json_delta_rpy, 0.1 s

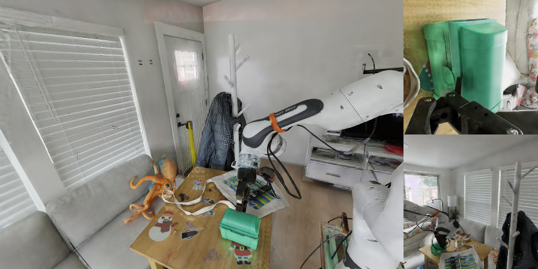R 397 134 108, -7 73 -68, -6 68 73, 87. Camera 242 572 604, 52 -78 -35, -85 -53 -9

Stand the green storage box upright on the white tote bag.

{"arm": {"position": {"x": -0.7, "y": -2.6, "z": -1.3}, "rotation": {"roll": -2.9, "pitch": -0.4, "yaw": 0.1}, "grip": 1.00}}
